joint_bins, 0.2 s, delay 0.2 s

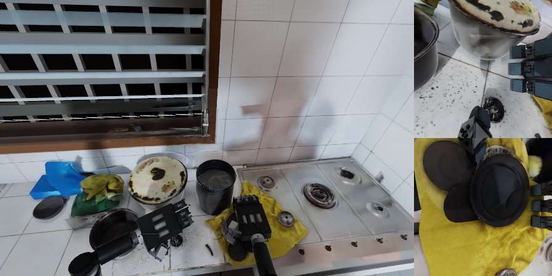R joints 108 -76 -144 -63 105 -58 -79, 455 -132 30, -6 0 -100, -82 56 5, 114, tips -112 -42 144, -162 -173 129, -136 -196 129, -109 -214 122. L joints -65 -94 -111 100 -90 -56 -42, 418 138 68, 34 30 -89, 91 -37 22, 67, tips -110 58 136, -127 135 137, -100 152 137, -75 171 129. Torso joints 137. Base. Camera 39 2 823, 79 0 -61, 1 -100 1

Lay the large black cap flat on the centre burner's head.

128 133 127 124 129 133 130 255 128 128 128 128 128 128 128 128 128 128 128 128 128 128 128 128 128 128 128 147 128 128 128 128 128 128 128 128 128 128 128 128 128 128 128 128
